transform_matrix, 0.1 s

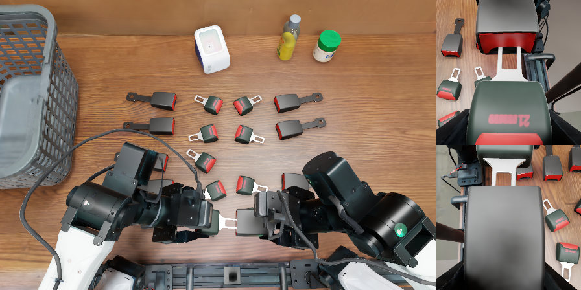R 103 -61 261, 1 63 -77, 99 -10 -6, 48. L 112 63 258, -12 -77 -63, -99 11 6, 51. Camera 35 46 888, 35 -3 -94, -4 -100 1
right matrix: 0.114 0.993 0.014 0.103 0.767 -0.097 0.634 -0.061 0.631 -0.062 -0.773 0.261; gripper: 0.048
left matrix: -0.023 -0.992 -0.124 0.112 -0.628 0.110 -0.770 0.063 0.778 0.060 -0.625 0.258; gripper: 0.051

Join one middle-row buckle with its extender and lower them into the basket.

right matrix: 0.164 0.986 -0.037 0.091 0.749 -0.100 0.655 -0.052 0.642 -0.135 -0.755 0.264; gripper: 0.030
left matrix: 0.028 -0.984 -0.176 0.101 -0.613 0.122 -0.781 0.055 0.790 0.129 -0.600 0.262; gripper: 0.030
